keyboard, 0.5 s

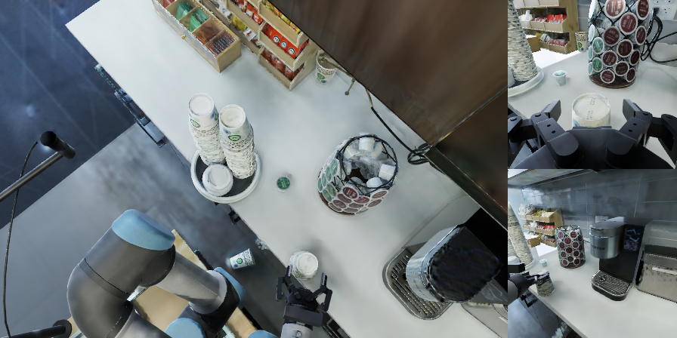R 137 1111 33, 23 35 91, 97 -1 -24, 85. Camera 1240, -1 96 28, 100 1 0

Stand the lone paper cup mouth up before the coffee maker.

> d4 f23 w15 i8 l2
